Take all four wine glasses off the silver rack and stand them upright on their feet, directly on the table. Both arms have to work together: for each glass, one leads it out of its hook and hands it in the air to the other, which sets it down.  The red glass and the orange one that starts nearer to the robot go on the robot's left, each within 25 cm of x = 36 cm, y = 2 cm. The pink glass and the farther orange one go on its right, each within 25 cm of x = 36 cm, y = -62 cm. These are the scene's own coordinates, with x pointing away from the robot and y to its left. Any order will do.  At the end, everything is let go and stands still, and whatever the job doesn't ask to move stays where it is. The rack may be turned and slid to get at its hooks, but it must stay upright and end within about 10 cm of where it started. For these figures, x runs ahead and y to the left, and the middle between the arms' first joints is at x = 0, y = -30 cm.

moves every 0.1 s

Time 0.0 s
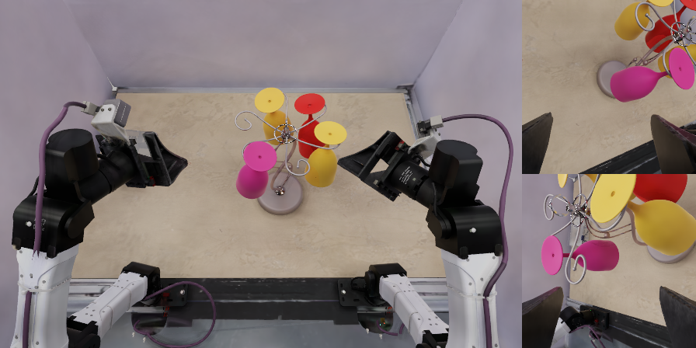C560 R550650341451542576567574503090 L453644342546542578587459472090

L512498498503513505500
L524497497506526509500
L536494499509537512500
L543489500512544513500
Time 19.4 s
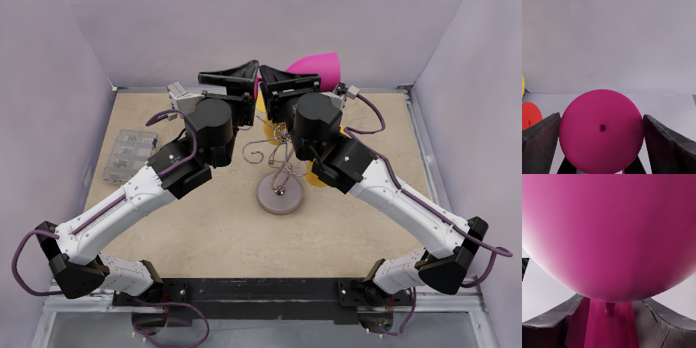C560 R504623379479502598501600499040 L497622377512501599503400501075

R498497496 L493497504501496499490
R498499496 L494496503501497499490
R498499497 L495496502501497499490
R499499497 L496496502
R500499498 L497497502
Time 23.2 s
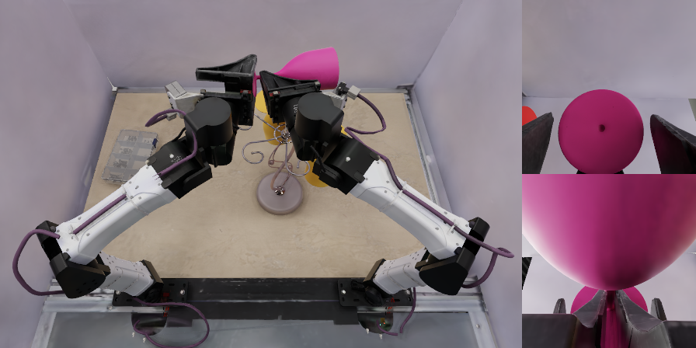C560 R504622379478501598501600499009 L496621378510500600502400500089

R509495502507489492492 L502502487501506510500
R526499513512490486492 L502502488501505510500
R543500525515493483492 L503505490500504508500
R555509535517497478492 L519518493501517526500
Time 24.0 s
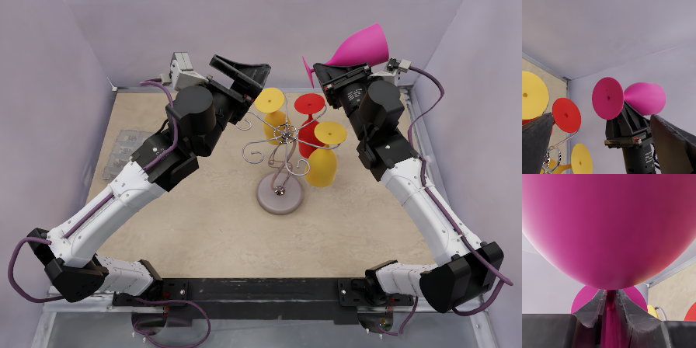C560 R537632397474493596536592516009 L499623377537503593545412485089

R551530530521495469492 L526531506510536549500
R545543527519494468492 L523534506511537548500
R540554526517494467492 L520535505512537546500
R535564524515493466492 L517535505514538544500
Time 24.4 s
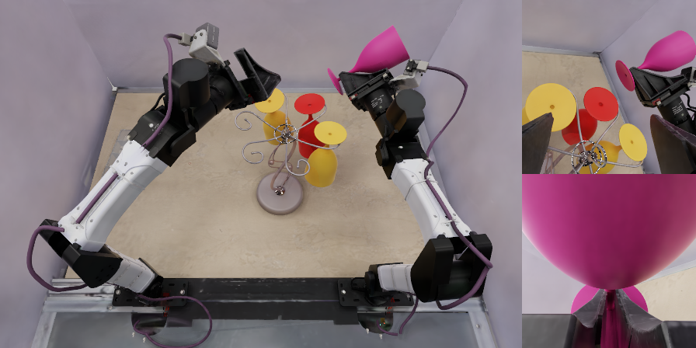C560 R554647405470491595559576526009 L502628382559514579569441459089

R533567522515493466492 L515536504515539542500
R533567519516492466492 L513535505516539539500
R534566518516492466492 L512535506517540537500
R536567516516492466492 L510532510517537531500
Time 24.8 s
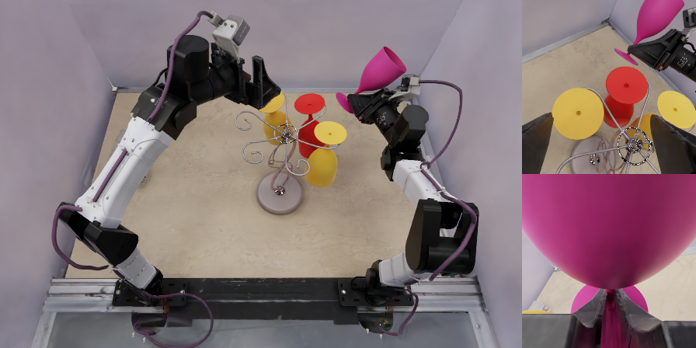C560 R565672410461496592576555535009 L503635387575526561566475429089

R536567515516492466492 L509529514518534527500
R537569514517492467492 L510528516515526519500
R538570513517492467492 L512525517512520513500
R540573513515493469492 L513532509504514509500
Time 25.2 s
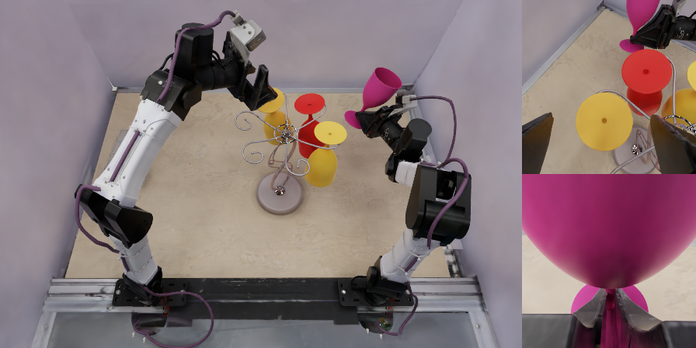C560 R575692415455500589585532543009 L504640393581532549553497415089

R541574512513494471492 L512537502499510507500
R537567510511496476492 L509530498497507504500
R534559511511496480492 L508524497496505503500
R527541512511497485492 L507512497498504501500
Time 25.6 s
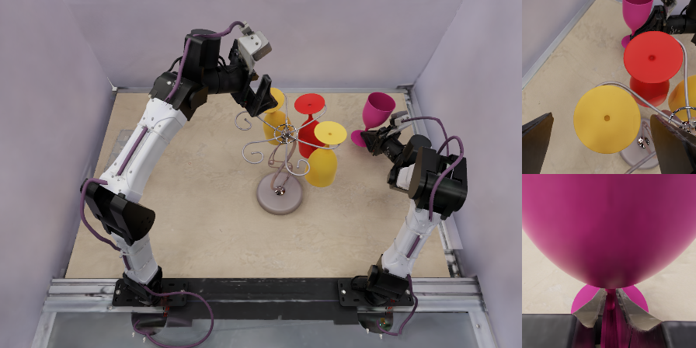C560 R586721416451508587587512548009 L505648394581537544548500412089

R522530512511498488492 L507505497499503499500
R515522508508499492492 L507505497498503499500
R511519506507499494492 L507505496498503499500
R509518504504500496492 L506506497498503499500
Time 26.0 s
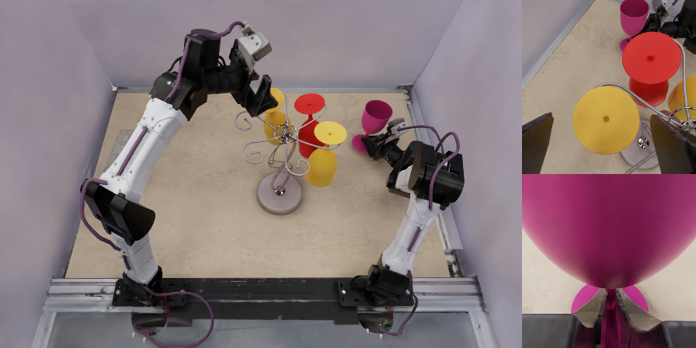C560 R589729418450508586587505550009 L506648394582537544547501412089

R509517504503500498492 L505506498
R509512503 L504505499
R509506504503501498492 L502503499
R509503503503501498492
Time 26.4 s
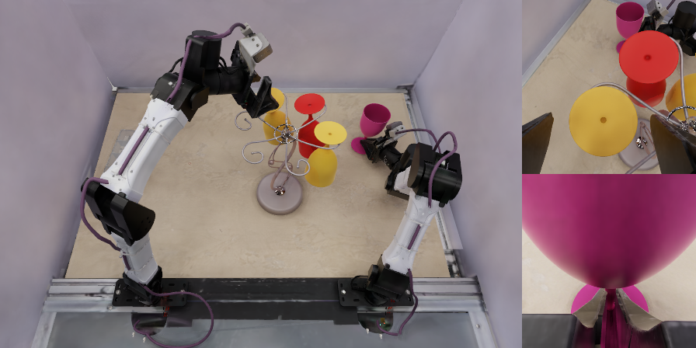C560 R589732418450508586586504550009 L506649393583537542545500411089

R509501503503501498492 L500502501
R508502503
R508502503
R507503503
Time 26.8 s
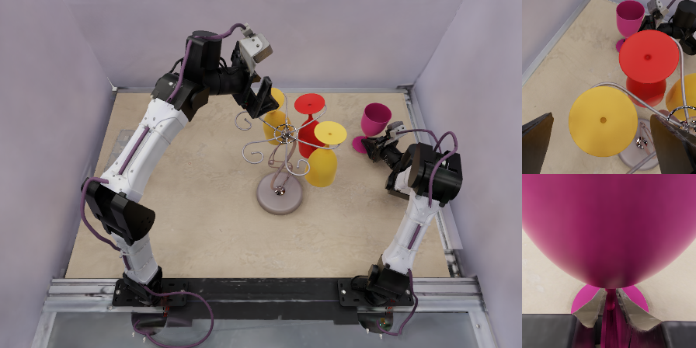C560 R590732419450507586587502550009 L506649393583537542545500411089

R505503501
R502502500
hold
hold
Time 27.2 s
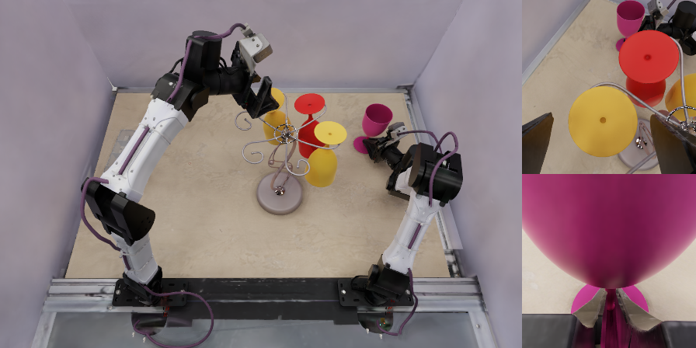C560 R591733419450506587587501550009 L506649393583537542545499411089

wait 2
R500503500 L504504503501500500500
R500505500 L507507506502499499500
R500505500499500501532 L508513506
R499504500499500501532 L508519505
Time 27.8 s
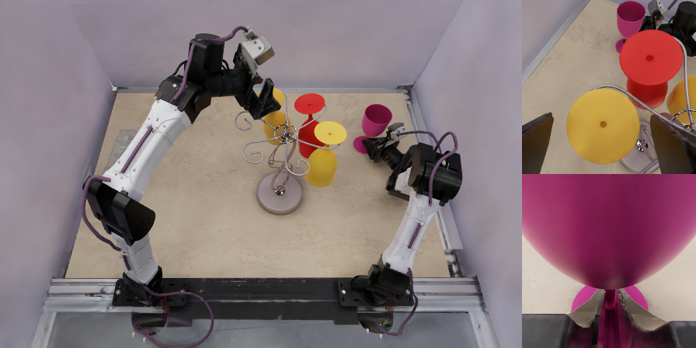C560 R591733419450506587587501550024 L508653394583537541545499411089

R500503499499500501528 L505517503500499500500
R499503499 L502511502500499500500
R499504499
R499505499 L500497500
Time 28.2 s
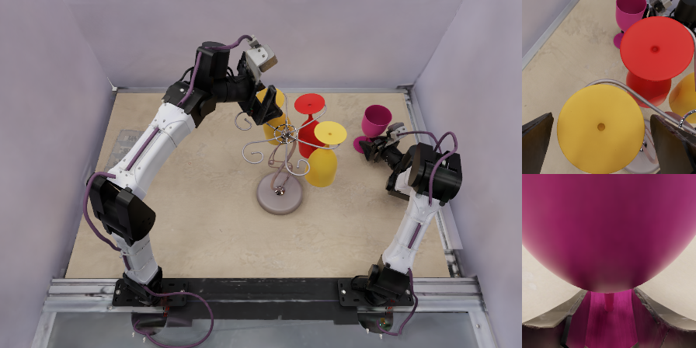C560 R591733419450505587587500550039 L509658395583538540545497411089

R500504499 L499497500
R500503499 L499497499
L499497499
L499497499
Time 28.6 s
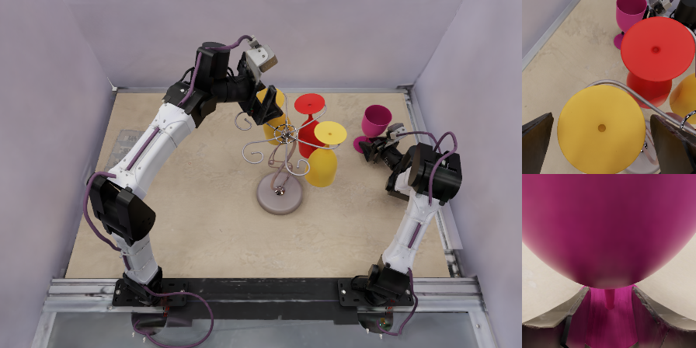C560 R591734419450506586587501550039 L509658395583538540545497411089

L499496499
L498495499
L498494499
L498495499
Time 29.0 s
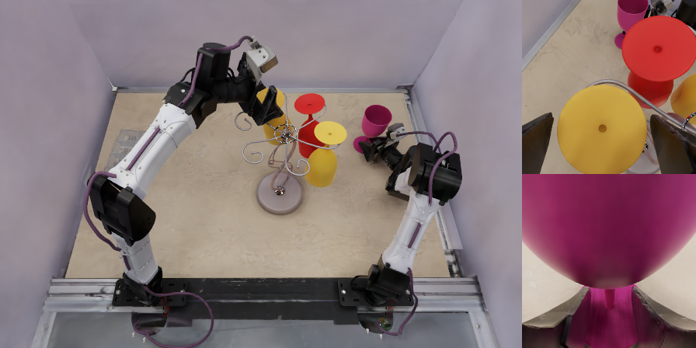C560 R591734419450506586587501550039 L509658395583538541545497411089

L498495498
L499495498
L499495498
L500497499
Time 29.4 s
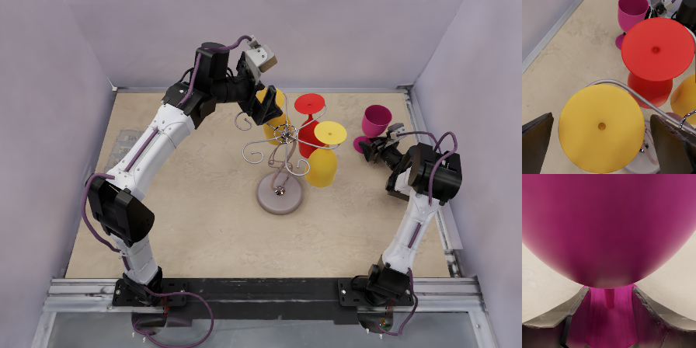C560 R591734419450506587587501550039 L509657395583537542546498411089

hold
hold
hold
R502495491497500502500 L500501500500500500472
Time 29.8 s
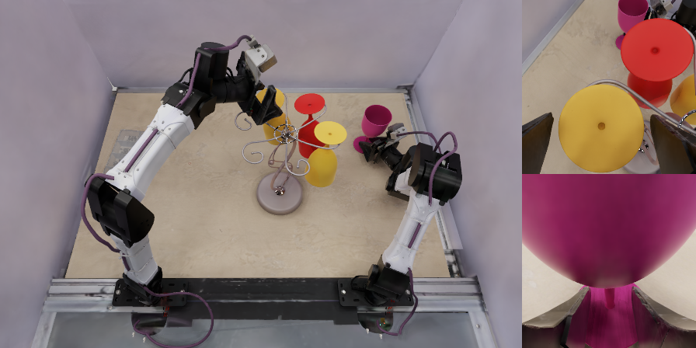C560 R591734419450506586587501550039 L509657395583537542546498411089

R505490482495500505500 L500501500500500500472
R505485468488503512500 L500501500500500500480
R503477459484506517500 L500501500500500500486
R493461453480509523500 L500494501502500500486
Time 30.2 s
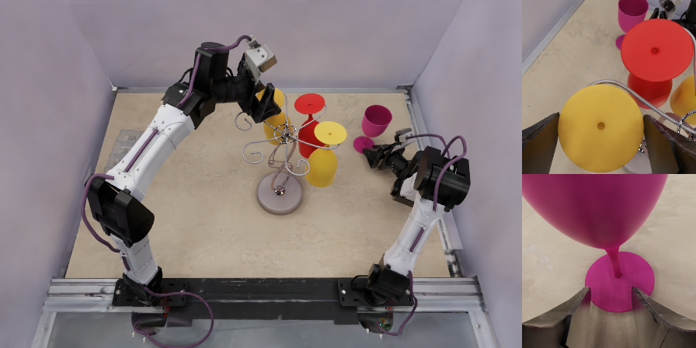C560 R593734411453511587588515546039 L509657395583537542546498411075

R484449452479511526500 L499488502503500500486
R477438458481513528500 L500487503504501500490
R474433465482514529500 L502486503505501500490
R471434476484514529500 L501488507505501501490
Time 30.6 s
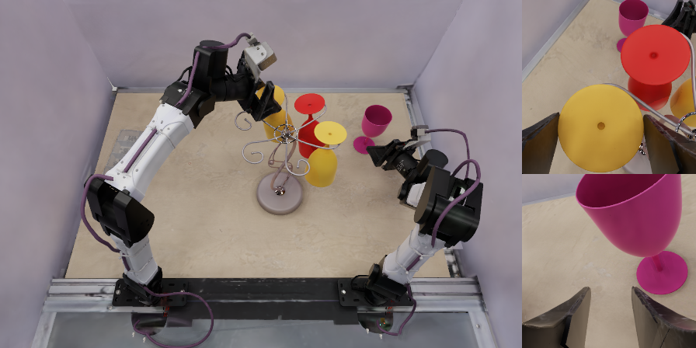C560 R588710398460513591584544531039 L509655395583536542546500411075

R466440482484514530500 L499493510505501501490
R465444486484513531500 L499496514504500502490
R467446487484514531500 L500502517503500502490
R471442489485515530500 L505503518503500502490
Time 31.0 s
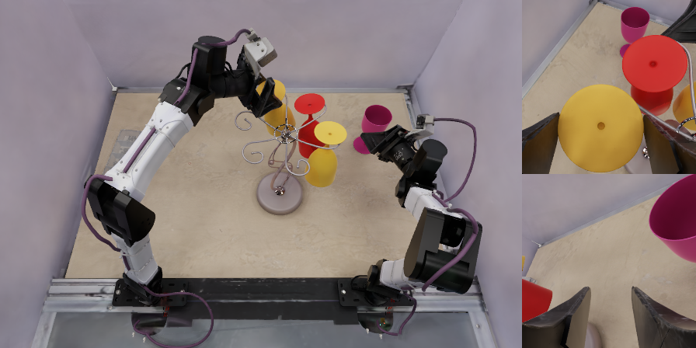C560 R578693393464512592573565520039 L509651396584533543545503411075

R473434492488516529500 L507506517502500502490
R475429491490516528500 L510506515502501502490
R476431489491516528500 L512505512503501502490
R478433487491517529500 L513503508503502502490
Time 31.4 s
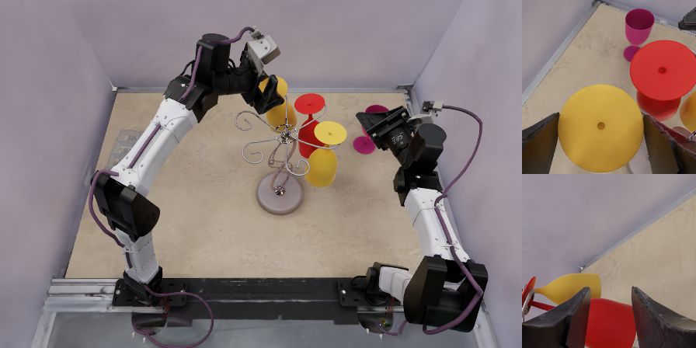C560 R567667390472510595553585507039 L511652399583533544545504411075

R478434485491517529500 L514502504503502502490
R477432482492516530500 L514501502504503502490
R476430480494516530500 L513502500504503502490
R472432477496512528500 L510504499503503503490
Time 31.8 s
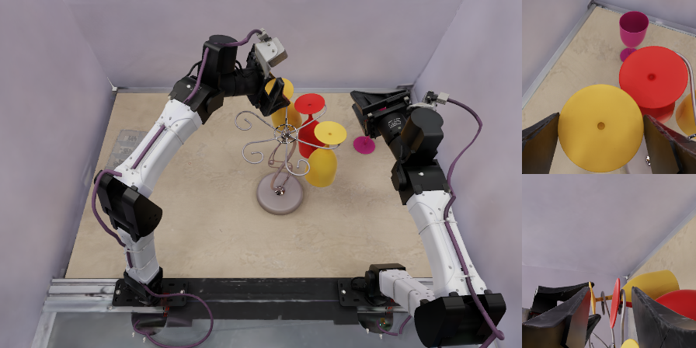C560 R556644385478508597528596499039 L515652397584533542542507410075

R470434475497509527500 L507504498503503503490
R471442477499505523500 L504505496503503503490
R473448479501503520500 L502505494502502503490
R480466492500503513500 L500505491501502503490
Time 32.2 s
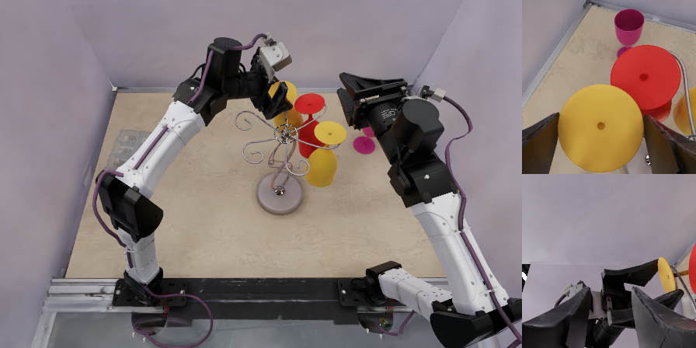C560 R543624377476502597505600500039 L516654395585535540540508409075

R484480504499503509500 L498502488502502503490
R493492509498503504500 L496495490503502502490
R498497506499503502500 L495492493503501501490
R501495500 L496492497
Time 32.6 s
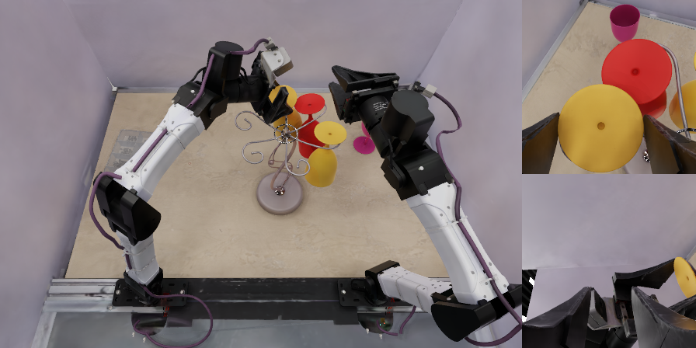C560 R540623380477504597501600496039 L516654393585535540539509408075

R501490496503502501500 L497496498
R501489496503501501500 L498498499
R500489496503501501500 L498498499
R501490496503501501500 L498499499
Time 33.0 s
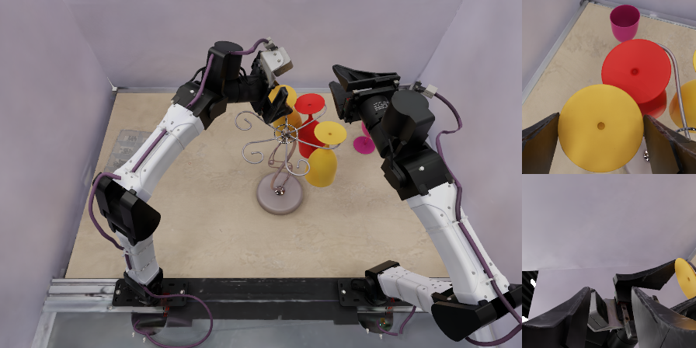C560 R540622379478504598500600496039 L516654393585535540539509408075

R501493497 L498498499
R501496498 L498497499
R501496498 L499497499
R501496498 L499496499
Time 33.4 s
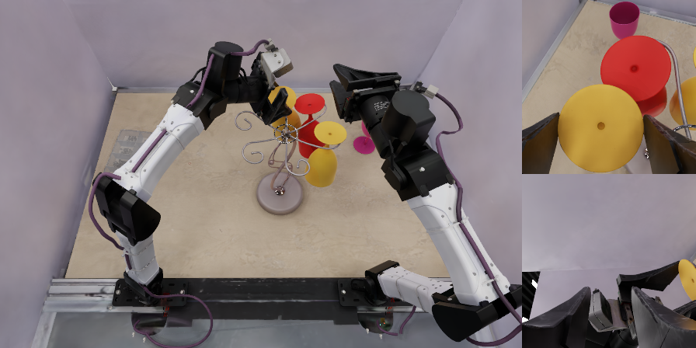C560 R541622379479503598500600497039 L516654392585536539538510408075

R500497499 L500496500
L499496500
L500497500
L500497500
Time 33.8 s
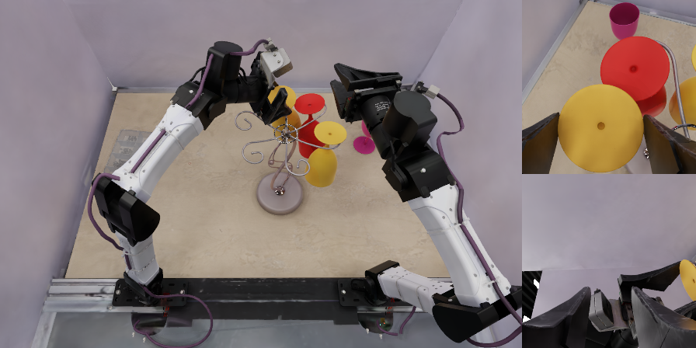C560 R541621379479502598500600498039 L516654392585536539538510408075

L501498500
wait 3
R499502501
R499502500
R499502500
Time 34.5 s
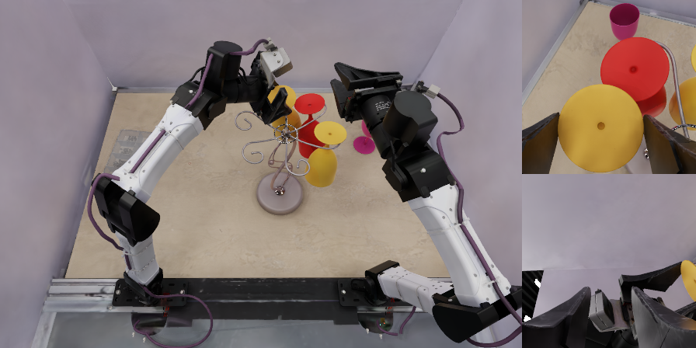C560 R541620379479501598499600499039 L516653392585536539538510408075

R499502501
R499502501
R499502501
R499502501 L497501496
R499502500 L494501491498500500490
R499502501 L488501488
R499502501 L484504486496499500490
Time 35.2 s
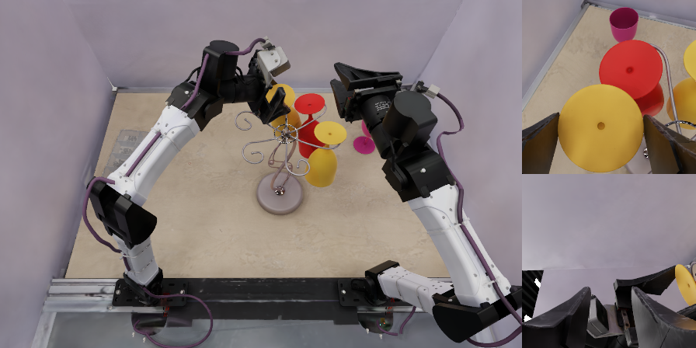C560 R541620379479501598499600499039 L514650390585534540539511408075

L481509487494498501490
L479512491493497501490
L476513498492496501490
L475515503492495502490
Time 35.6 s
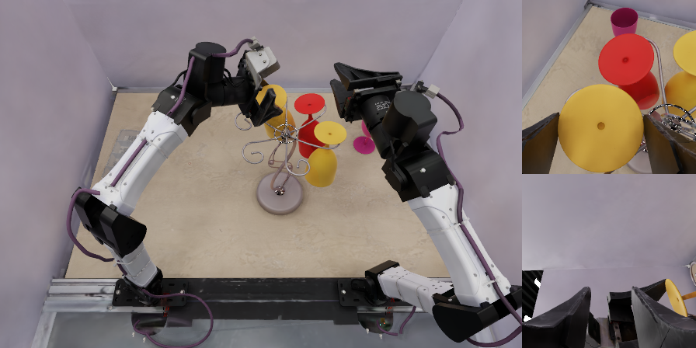C560 R540621379479501598499600499039 L509647387584533542541511409075

L477514509493494502490
L478512516495493501490
L479512522496492501490
L480512526497492501490
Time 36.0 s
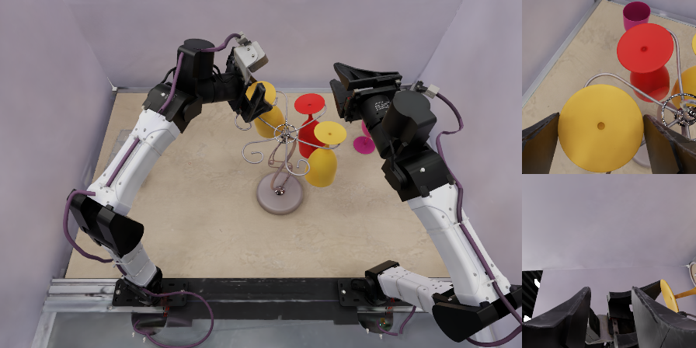C560 R540621379479502598500600498039 L502647390582534547547509412075

L483514526496493500490
L486516526494494499490
L486510533492490493490
L486504541490487487490
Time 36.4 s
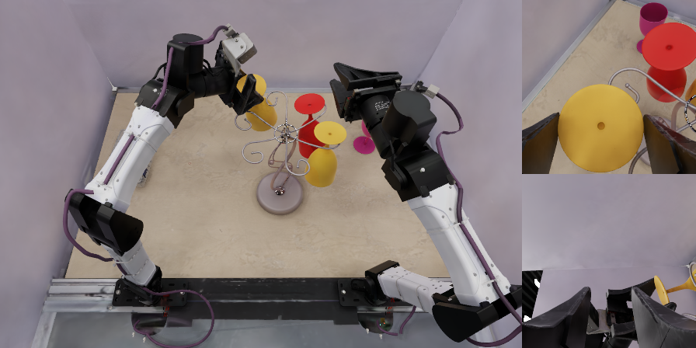C560 R540621379479502598500600498039 L497646396579533552554506416075

L483491550488480478490
L481479557487475472490
L482467559487472465490
L484461559488471461490
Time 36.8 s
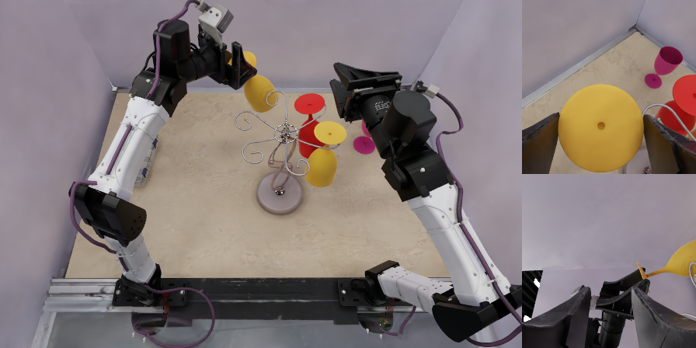C560 R540621379479502598500600498039 L491637409571520567570484431075

L493466547486473458490
L501473537483475456490
L507479522481479454490
L510480513480481453490
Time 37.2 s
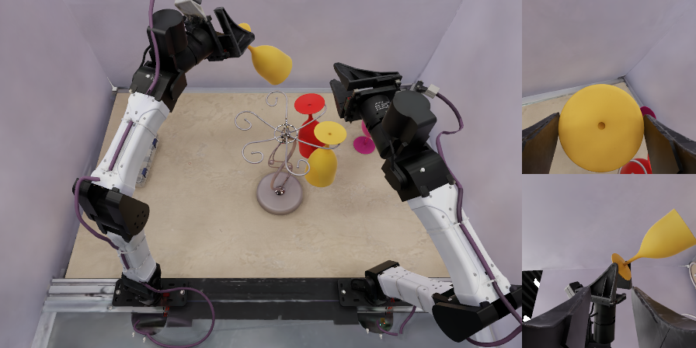C560 R540621379479502598500600498039 L490626416558504581571448452075

L513484500479484453490
L512490490477486453490
L510494480477487454490
L508491472478488454490
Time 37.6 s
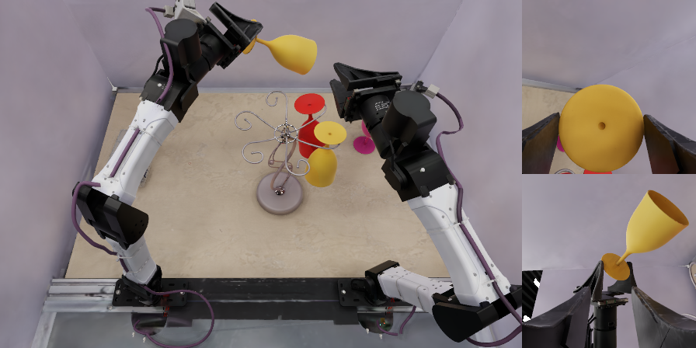C560 R540621379479502598500600498039 L495623411548502588548415476075

L511490468481490457490
L513493467483493460490
L514501474485494467490
L514509481486496473490
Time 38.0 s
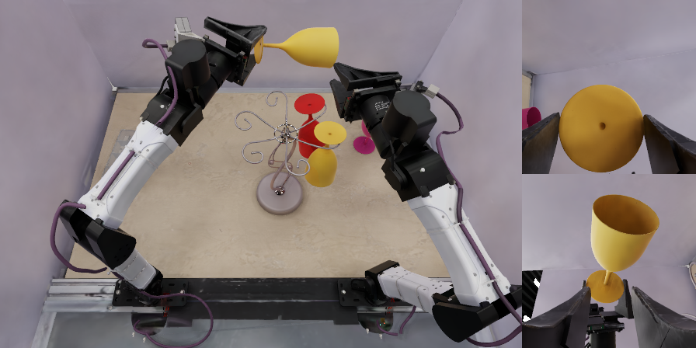C560 R540621379479502598500600498039 L500618399544499590519402490075

L513513488488497481490
L512515492491498486490
L508514497493498492490
L505513501496498495490
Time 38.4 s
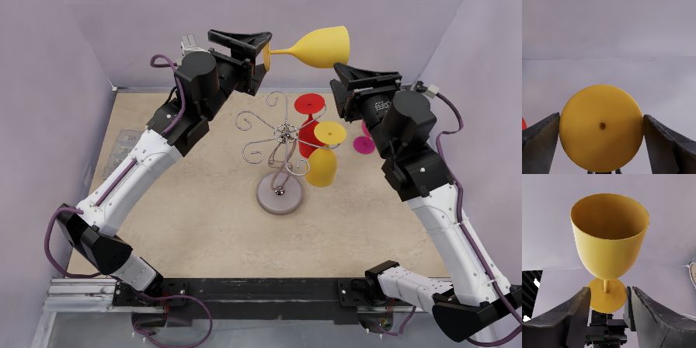C560 R540621379479502598500600498039 L504619394543500590504400498075

L502510504497498497490
L501511505498499498490
L502511505
L502511504
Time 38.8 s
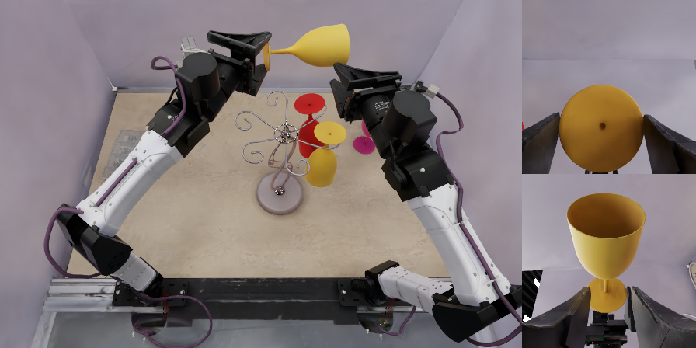C560 R540621379479502598500600498039 L504619394542500591501400500075

L502510504
L501507503
L500502502
L501501501
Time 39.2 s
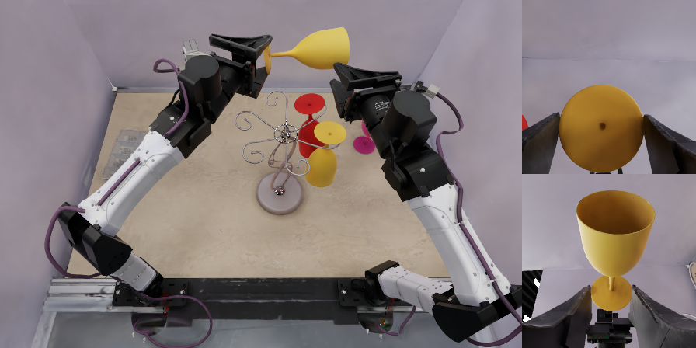C560 R540621379479502598500600498039 L504621394542501591501400501075

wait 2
L500502501
L500502501
L500503501
R495498501501505501500 L500502501
